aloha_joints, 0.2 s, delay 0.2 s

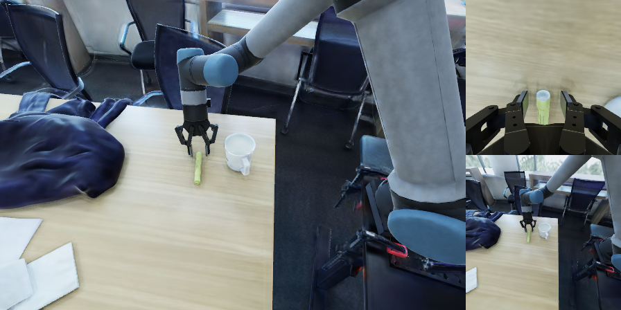R joints -215 -51 97 -116 -72 40, 571 -141 23, -10 44 -89, -98 -21 1, 42. Camera 393 330 576, 9 -64 -76, -99 -15 1
[-3.747, -0.889, 1.700, -2.030, -1.263, 0.704, 0.49]

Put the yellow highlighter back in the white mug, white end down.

[-3.591, -1.063, 1.909, -2.347, -1.479, 0.910, 0.49]
